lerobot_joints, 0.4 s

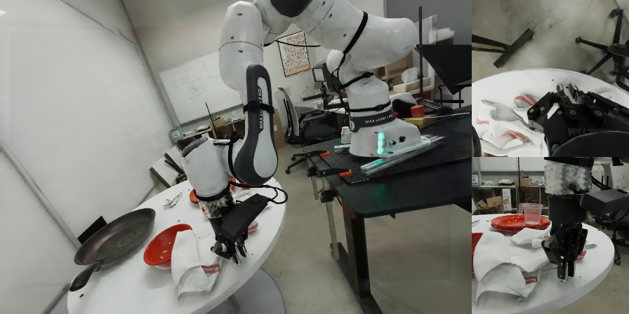R joints 21 45 8 -111 -13 155 75, 514 308 19, -1 1 -100, 59 81 0, 22. Camera 354 685 428, 20 -93 -30, -95 -11 -30
{"j1.pos": 21.4, "j2.pos": 45.1, "j3.pos": 8.2, "j4.pos": -111.1, "j5.pos": -13.0, "j6.pos": 154.7, "j7.pos": 75.3, "grip.pos": 25}

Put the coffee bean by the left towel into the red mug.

{"j1.pos": 23.0, "j2.pos": 47.0, "j3.pos": 6.8, "j4.pos": -108.8, "j5.pos": -13.4, "j6.pos": 154.8, "j7.pos": 75.7, "grip.pos": 25}
